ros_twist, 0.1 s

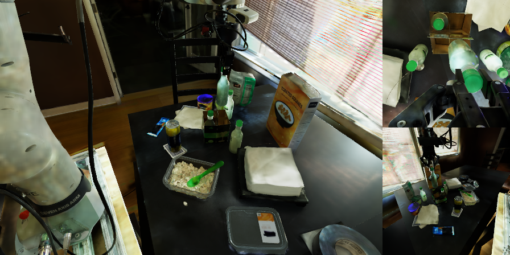R 614 128 327, 1 -1 -100, 46 89 -1, 25. Camera 151 -395 629, 39 65 -65, 85 -52 -1

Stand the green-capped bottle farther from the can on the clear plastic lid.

twist: {linear: {x: -0.062, y: -0.173, z: 0.055}, angular: {x: 0.00, y: 0.00, z: 0.00}}
gripper: {position: 0.000}
